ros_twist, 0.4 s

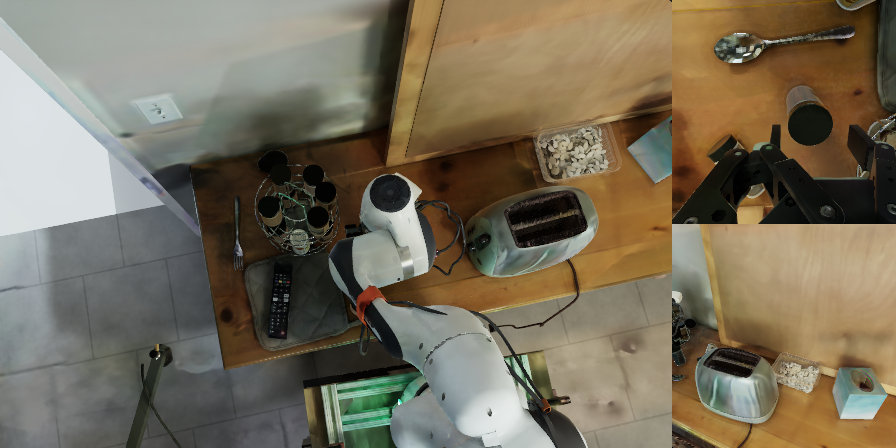R 386 88 118, -1 0 -100, -1 100 0, 61. Camera 121 218 1448, 22 -3 -97, -13 -99 0

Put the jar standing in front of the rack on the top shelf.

twist: {linear: {x: 0.001, y: 0.000, z: -0.037}, angular: {x: 0.00, y: 0.00, z: 0.00}}
gripper: {position: 0.062}
